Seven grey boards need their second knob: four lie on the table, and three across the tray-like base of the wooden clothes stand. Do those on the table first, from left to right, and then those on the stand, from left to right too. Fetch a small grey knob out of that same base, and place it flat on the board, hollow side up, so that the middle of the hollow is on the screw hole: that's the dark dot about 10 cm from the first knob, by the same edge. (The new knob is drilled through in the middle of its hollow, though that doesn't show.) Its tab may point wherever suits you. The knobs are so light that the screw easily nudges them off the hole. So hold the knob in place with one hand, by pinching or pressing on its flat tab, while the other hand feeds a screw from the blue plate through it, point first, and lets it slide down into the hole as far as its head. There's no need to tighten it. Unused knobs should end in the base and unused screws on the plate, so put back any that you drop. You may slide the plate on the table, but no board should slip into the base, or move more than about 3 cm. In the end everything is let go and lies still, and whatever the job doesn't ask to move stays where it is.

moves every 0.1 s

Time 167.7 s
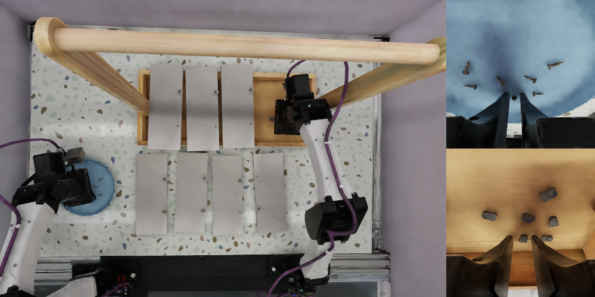C587 R561724265499600504600501495022 L409724213500600498598500519015

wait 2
R500500500
R500501500
R500501500500500501485 L500501500500500500485
R500501500500500501485 L500501500500500500485
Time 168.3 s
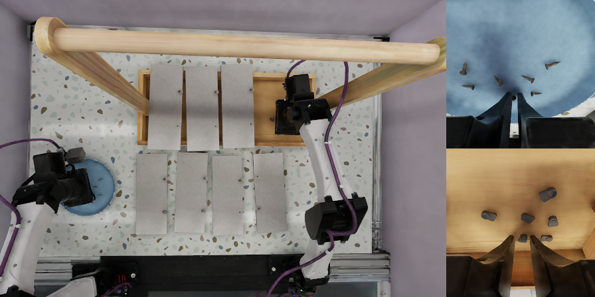C587 R561724265499600504600501495014 L409724213502600498598499519006

R499501500500500501489 L499501500500500501492
R498501500 L498501499
R498501500 L498501500
L498501500
L498501499
L498501500
L498501500
L498501500
L498501499
L498501499
L498501500
L498501500
L498501499
L498501500
L498501500
L498501499
L498501500
L498501500
L498501500
R499500500 L498500500
L498500499
R499496499 L498497499
R499493499 L498495499
R497483498 L498487499
R496474497 L498479498
R495459496 L500468498501501501496
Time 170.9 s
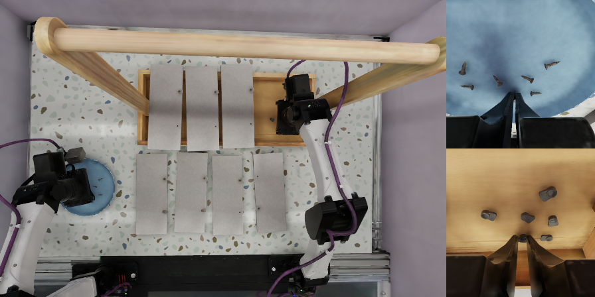C587 R561723264499600503600501495010 L409723213501600497598499519005

R493444496 L502458501503502501496
R493432497 L507449505508503499496
R494429493 L511445508511505498496
R495435488500499498500 L518450511514507496496
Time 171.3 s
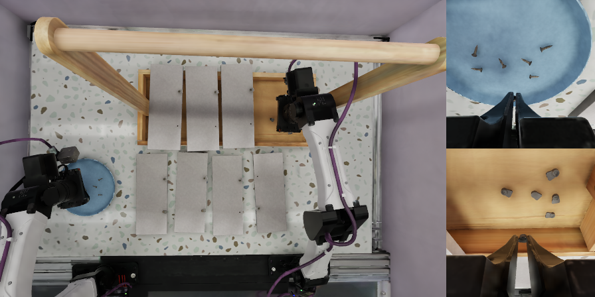C587 R557710266497600506600503496010 L409714215500600504598499518005

R496442485 L525456514516510494496
R494455481499496498500 L533465519519513492496
R492465479498493498500 L537471523522514490496
R488475475499488498500 L541475526524516489496
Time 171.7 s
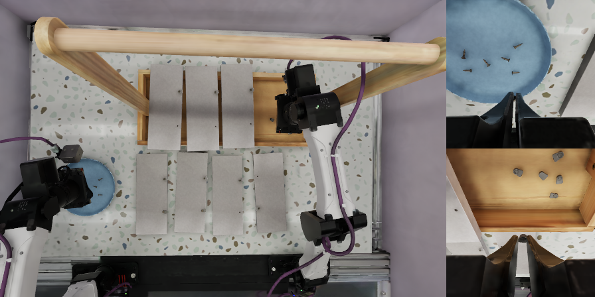C587 R554701264497600505600503499010 L416707219506598518599493508005

R484473474501483499500 L543480527525517488496
R480470471504477500500 L546483526525519487496
R476463473508474501500 L548482527525520487496
R475463473510471502500 L550481526526521487496
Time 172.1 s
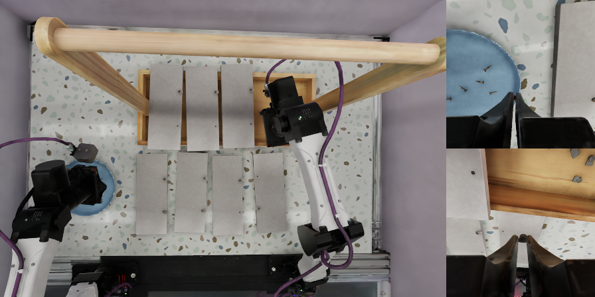C587 R547699254496600500598504519010 L426707225518592534598484490005

R475465474510470503500 L552479526526521486496
R477471473510470503500 L553478523526522485496
R479476473509470503500 L553477521525523485496
R481479472509470502500 L555476517525524485496
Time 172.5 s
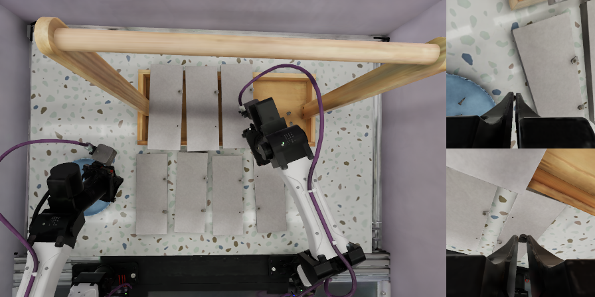C587 R539696244492600501589506545010 L438707230535583544593478469005

R481480472509469503500 L556475514525525485496
R482482472509469503500 L557474509524526485496
R484483471509469504500 L556473506524526484496
R486486470509469504500 L556473502524527484496
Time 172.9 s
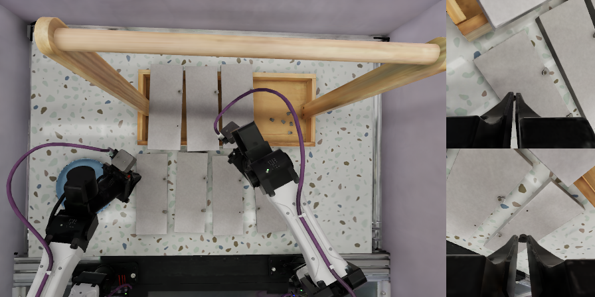C587 R533697234489599501572507569010 L451707231552571547581474448005

R487488469509469504500 L556473498523527484496
R488490469509469504500 L556472493523528484496
R488492470509469504500 L555471490523528484496
R490495470508469505500 L553473485522528483496
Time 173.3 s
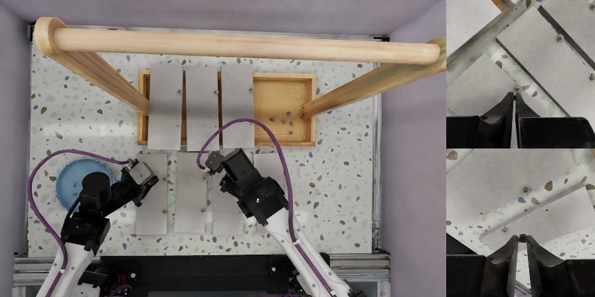C587 R529699222487599500549507587010 L464707229570558543565475428005

R492497470508469505500 L551474481521528483496
R494500470507469505500 L549475476521529483496
R494502470507469505500 L548476473520530484496
R495504471506470505500 L545479468519530484496
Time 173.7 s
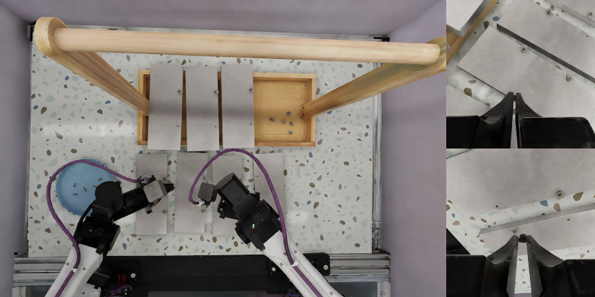C587 R528704211485599497522507597010 L476706222584544532543480412005

R496506472506471504500 L543479465519530484496
R497505477505475504500 L538482461518530484496
R497505481505478504500 L535482460517529485496
R496499491505485504500 L526481470514522487496
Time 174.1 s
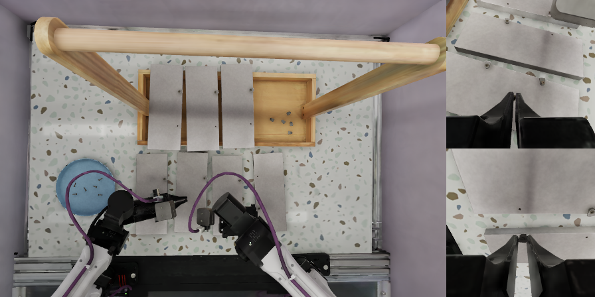C587 R528709201485599493499507600010 L485707213594532515520487403005

R496500496504488504500 L523484473513520488496
R496500498504491504500 L520487476511518489496
R497500499503492503500 L518490477509516491496
R498501499503494503500 L516493479508514492496
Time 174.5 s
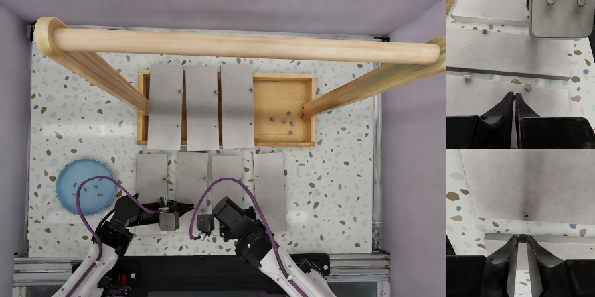C587 R528713200485599492492507599010 L490708207596526506508492401005

R496499502503495503500 L514492482508512492496
R496500503503497503500 L513493484507511493496
R497497503503497502500 L511492486506510494496
R497498503503497502500 L510490489505509494496
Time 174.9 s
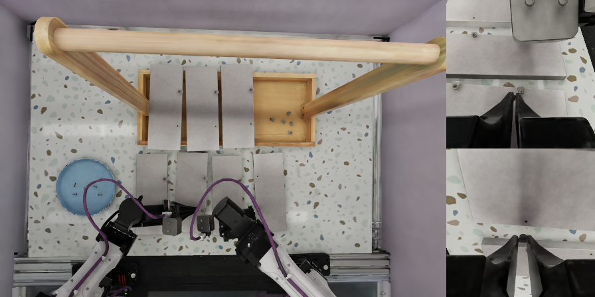C587 R527715200483598493490505599010 L492710205597523502503495400005

R497499503502497501500 L509491491505508495496
R498502502502498501500 L509494490504507495496
R498500502 L508494490503507496496
R499501502 L507493490503506496496
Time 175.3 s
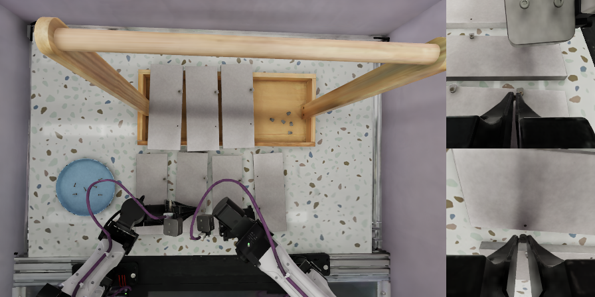C587 R527717200483598494490504599010 L493711205598522500501496400005

R498500502 L507492492503506496496
R498499502 L507491492503506496496
R499497502 L506491492502506497496
R500496501 L506490492502505497496
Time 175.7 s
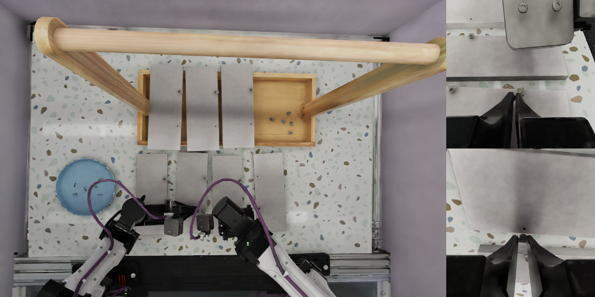C587 R526718200482598494490504599010 L493712205598522500501497400005

R500495501 L506489492502505497496
R500495501 L506489492502505497496
R500495501 L505489492502505497496
R500495501 L504489493502505497496
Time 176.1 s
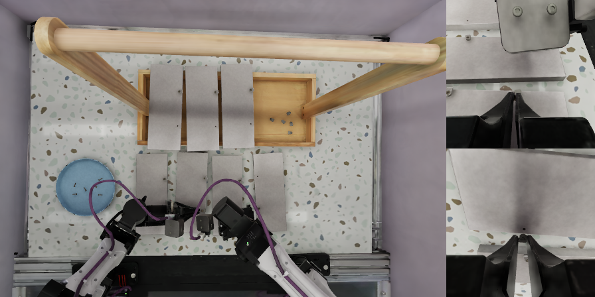C587 R526718200482598494489504599010 L494711203598521498499497400005

R500495502 L503490496502504497496
R499495502 L502491498502502498496
R498496503 L502495499
R497496503 L501497500
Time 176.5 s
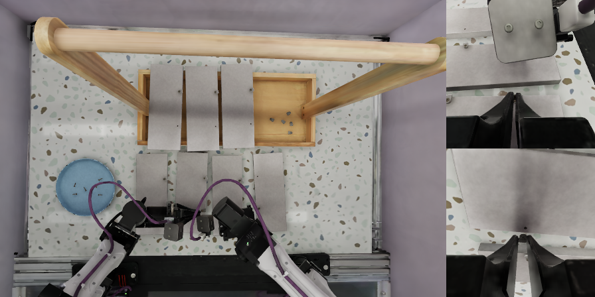C587 R527718200483598494488504599010 L494709202598519496496499400005

R497496503
R498497503
R499498502
R500498502
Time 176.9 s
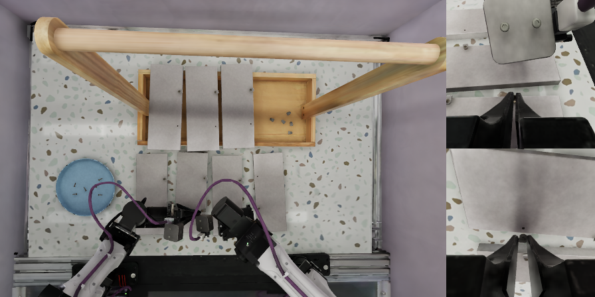C587 R526717200482598494488504599010 L494709202598519496496499400005

hold
hold
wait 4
R498501499500503500500
R496501499500506500500
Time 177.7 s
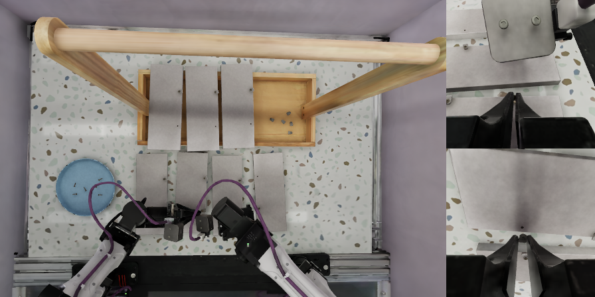C587 R526717201482598495489503599010 L494709202598519496496499400005

R493501499500513500500
R490502499500519500500
R489503500499520500500
R489504501499520500500
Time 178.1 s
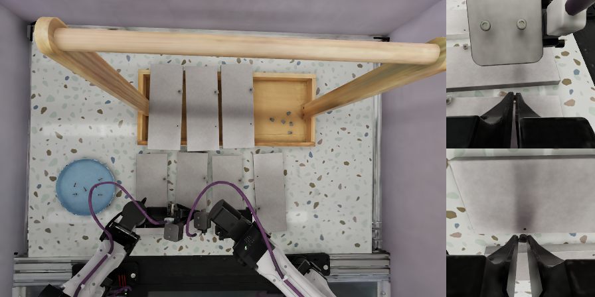C587 R524716200482598498501503600010 L494709202598519496496499400005

R492507502499515500500
R495509501499510499500
R497511500499506499500
R498512500499504499500
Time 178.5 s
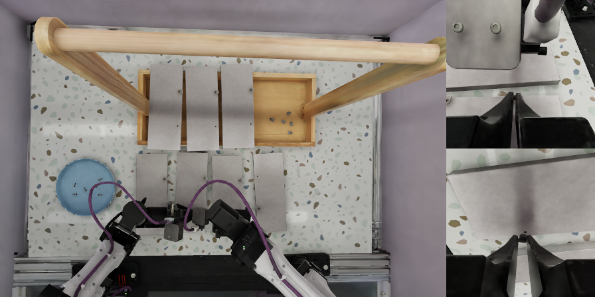C587 R523716200481598499509503600010 L494709202598519496496499400005

R498514500499503499500
R499516500
R500516499
R501516498
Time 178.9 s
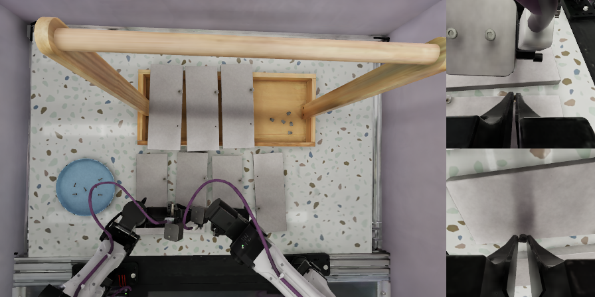C587 R522716201480598500510502599010 L494709202598519496496499400005

R502515497498502498500
R503515496498502498500
R504515495498502498500
R505515495498502497500
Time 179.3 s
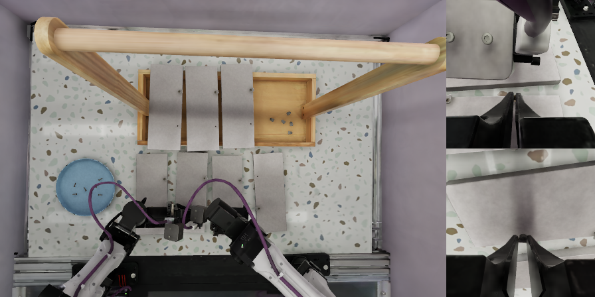C587 R522717201480598500511502599010 L494709202598519496496499400005

R505513495498502497514
R503508497498501498514
R501503499499501500512
hold
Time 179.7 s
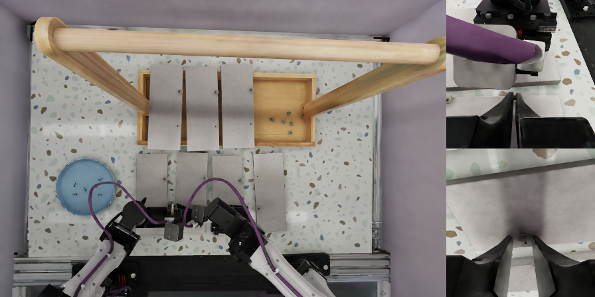C587 R522720200482598499512503599023 L494709202598519496496499400005

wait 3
R501498499
R501497499
R501493499
R501488499
R502481500501500502500
R501474501501500505500
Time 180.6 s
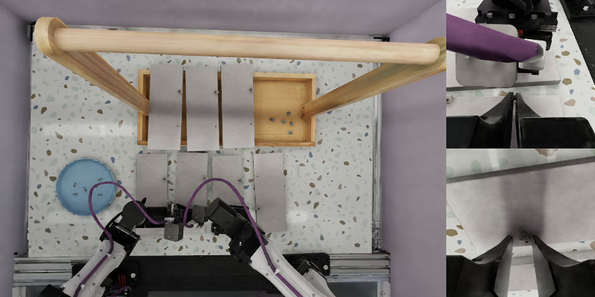C587 R523720199483598499512504599023 L494709202598519496496499400005

R499470503503499515500
R497469504504499524500
R498474503504497533500
R497481500504495538500
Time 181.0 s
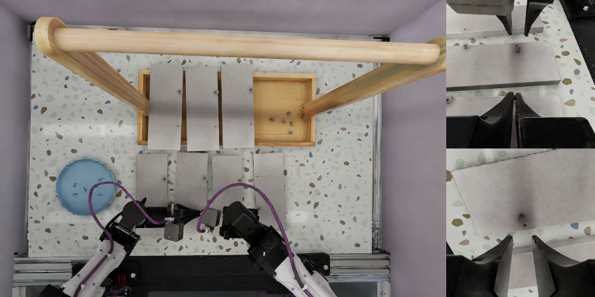C587 R526713200464593503515503599023 L494709202598519496496499400005

R492487501504493541500
R487488503506491544500
R483487504507490543500
R482486505508490542500
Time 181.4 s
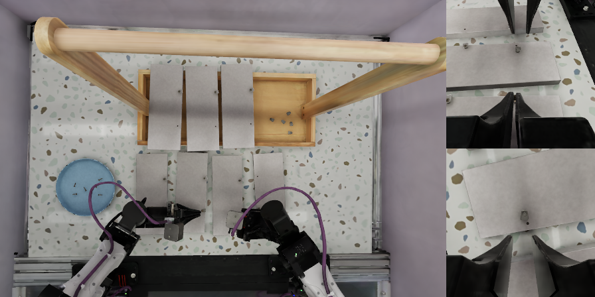C587 R529715199435576505516508598023 L494709202598519496496499400005

R481484505509490539500
R482483505510490536500
R484482505510490532500
R486481506511491529500
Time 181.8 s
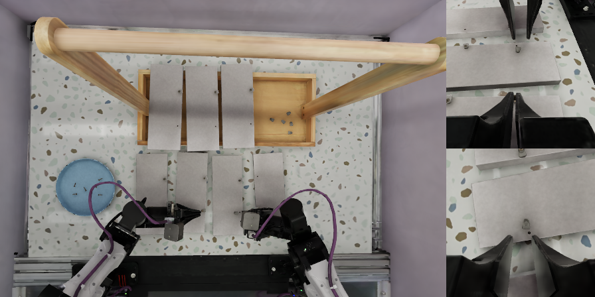C587 R527716199416554505512509599023 L494709202598519496496499400005

R488482506510492525500
R490486504509493522500
R492487503508493520500
R493487503507494519500
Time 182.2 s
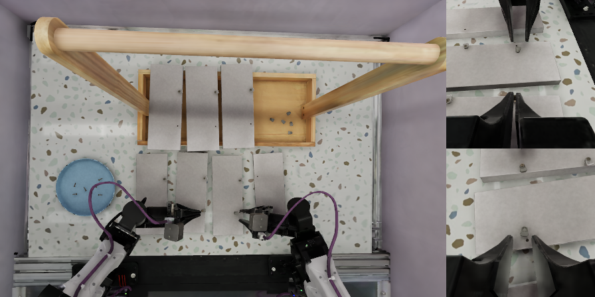C587 R526716199408539505509507599023 L494709202598519496496499400005

R494489503506495517500
R494490503506495515500
R495493502506496512500
R496495503506496509500
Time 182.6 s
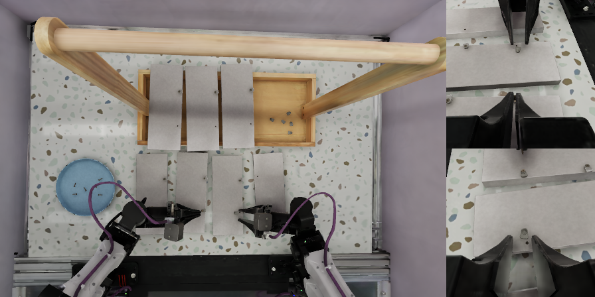C587 R525717199405530505507506600023 L494709202598519496496499400005

R496495503505496507500
R497495503504497506500
R497494502504497505500
R498493501503497504500
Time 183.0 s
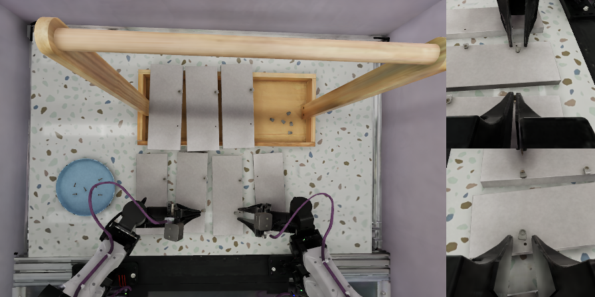C587 R525718200404528505506504600023 L494709202598519496496499400005

R498493501503497504500
R498493500502497504500
R498493500502498504500
R498493500502498504500
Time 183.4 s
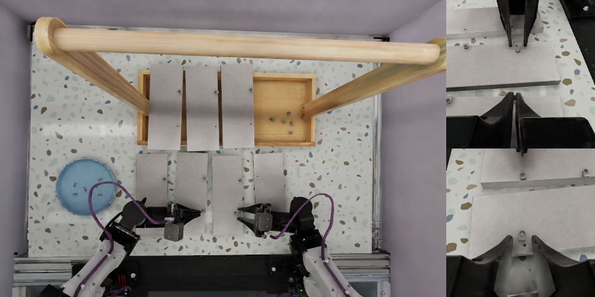C587 R524717200404527504505503600023 L494709202598519496496499400005

R499494500501498503500
R500497499
hold
hold
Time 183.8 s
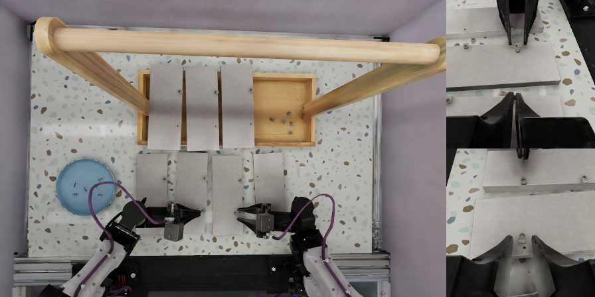C587 R524716200403524503504502600023 L494709202598519496496499400005

hold
hold
hold
hold
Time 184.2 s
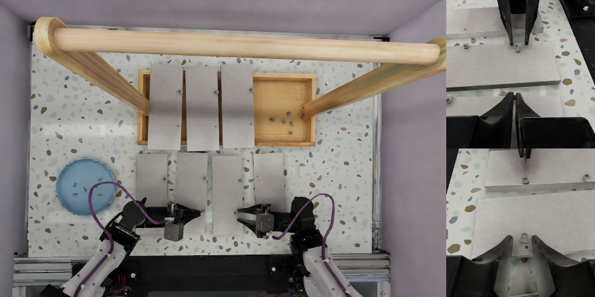C587 R524717200403524503504504600023 L494709202598519496496499400005

R500499502
R499499503
R499499503
R499499503
R499499503
R498499502
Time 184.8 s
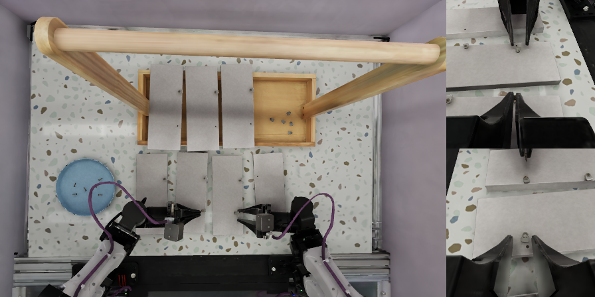C587 R524717199403524502503504600023 L494709202598519496496499400005

R498499501
R498499501502502500500
hold
R500502498499503499500
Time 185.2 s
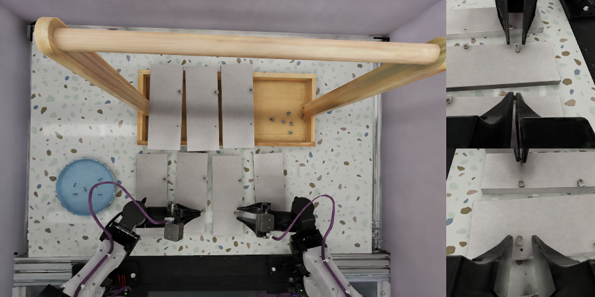C587 R524715201403523504504500600023 L494709202598519496496499400005

R501505495498503499500
R501506493497503499500
R501506493497503499500
R500503497498503499500
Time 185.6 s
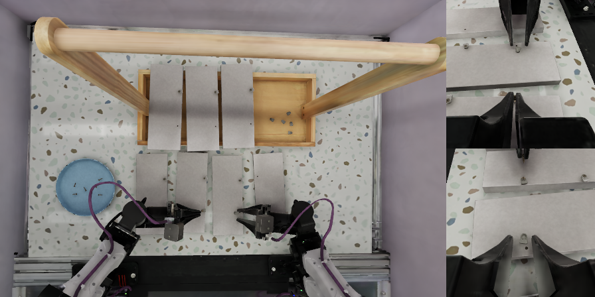C587 R524717200403524506507502600023 L494709202598519496496499400005

R500502500
R500502501
R500503500
R500504499
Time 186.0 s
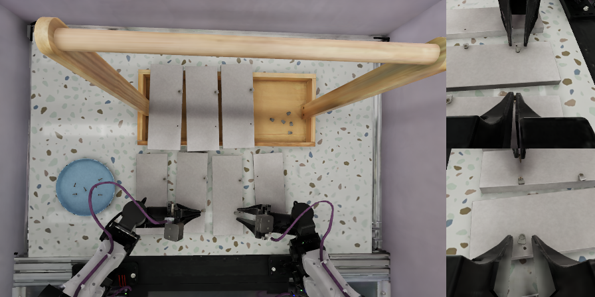C587 R524717200403524508508502600023 L494709202598519496496499400005

R500506498
R500505498
R500505498
R500505498
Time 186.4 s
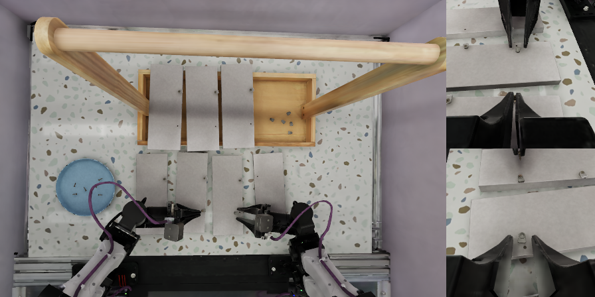C587 R524718200403524508509502600023 L494709202598519496496499400005

R501505498
R501505497
R500503498
R500503497
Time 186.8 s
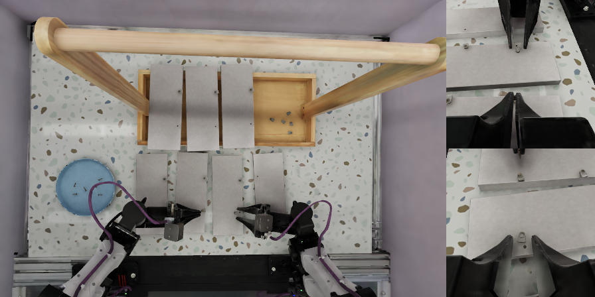C587 R524718200403524508509502600023 L494709202598519496496499400005

R500503497
R501503497
R501503497
R501503497
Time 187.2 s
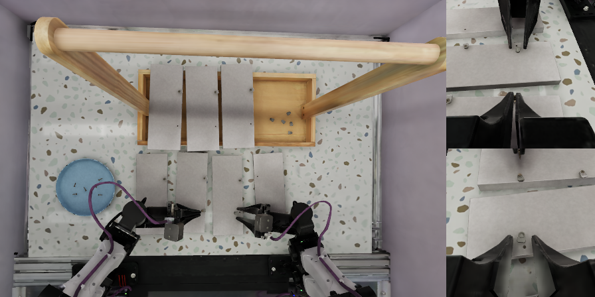C587 R524718200403524508509501600023 L494709202598519496496499400005

R500503497
R500503497
R501503497
R501503497
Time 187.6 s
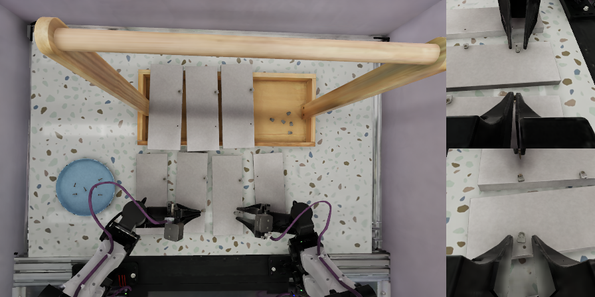C587 R524718200403524508508501600023 L494709202598519496496499400005

R501503497
R501503497
R501502497
R500502498
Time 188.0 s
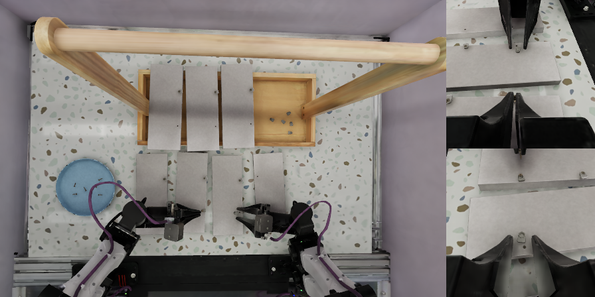C587 R524718200403524508508500600023 L494709202598519496496499400005

R500501499
R500501500498500500485
R500501500498500500484
R500500500499500500488
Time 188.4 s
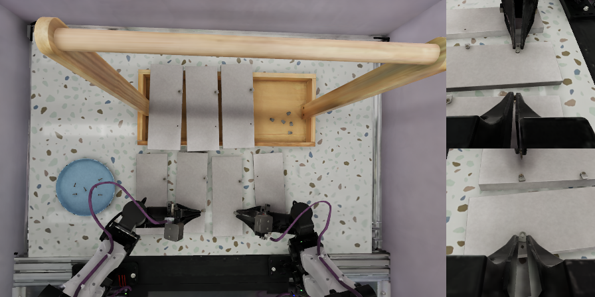C587 R524718200403524507507500600009 L494709202598519496496499400005

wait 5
R500499500
R500498500
R500495500
R500492501
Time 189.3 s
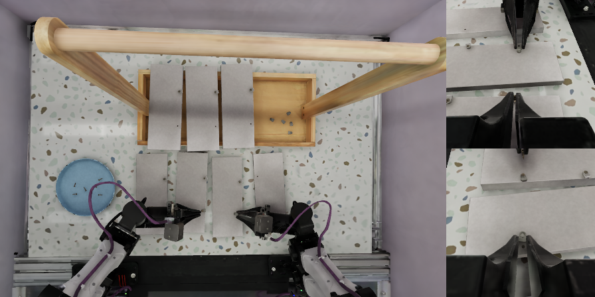C587 R524718199403524506507502600009 L494709202598519496496499400005

R500491503
R499490505
R498490508503501500500
R498491509505501501500
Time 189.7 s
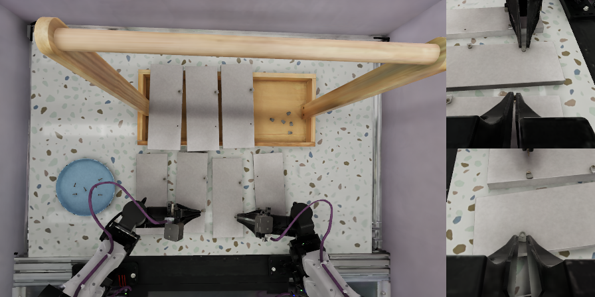C587 R524718197403526505507508599009 L494709202598519496496499400005

R498491511506501501500
R498491512507501501500
R498491512507501501500
R498491512507501501500
R498491511507501501500
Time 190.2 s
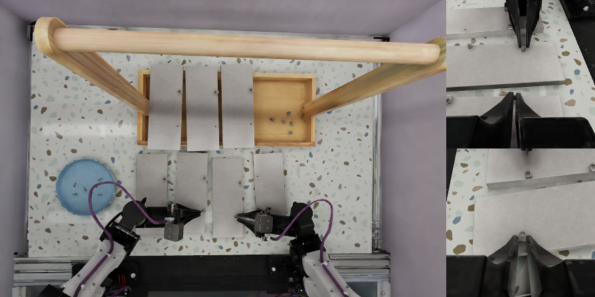C587 R524718198404526506508508599009 L494709202598519496496499400005

R498491510506500502500
R498492507506500502500
R498494505504499502500
R498496501503499501500
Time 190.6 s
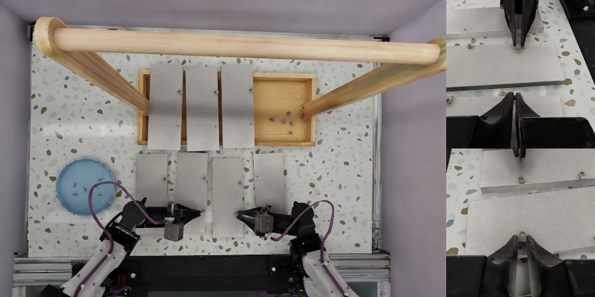C587 R524717200404525508509503600009 L494709202598519496496499400005

R499498500
hold
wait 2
R501500499 L503501500
R502500499 L506501499
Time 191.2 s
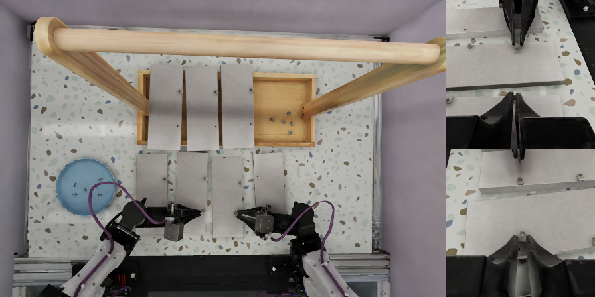C587 R524716200403525508509502600009 L494709202598519496496499400005

R504500498 L513502499
R505500496 L519503498499500500496
R507501495 L523504499
R509502495 L523505501
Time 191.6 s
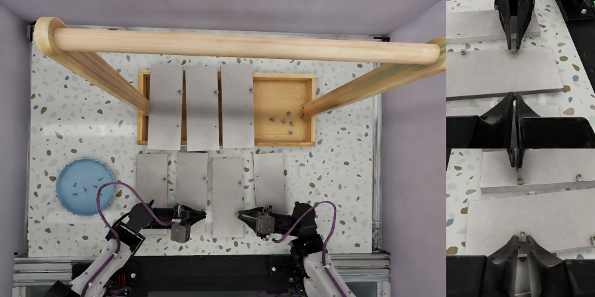C587 R525716200403525508509501600009 L499710201598519494494498400005

R509502495 L522504502499498501496
R508503494 L523503502
R505503493 L523503502
R504504493 L523505502499498501496
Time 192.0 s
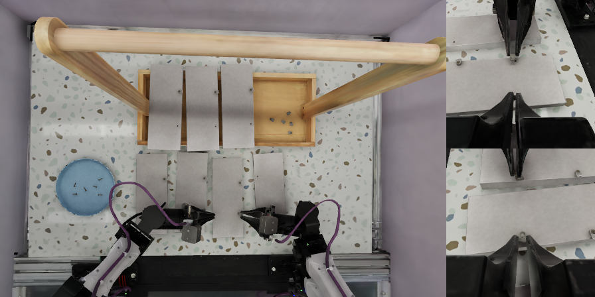C587 R527716200404525509509501600009 L506710200598520494494498400005

R503504494 L522506502499498502496
R502504495 L523505502499498501496
R502505496 L523505501
R501505496 L521507500498498502496
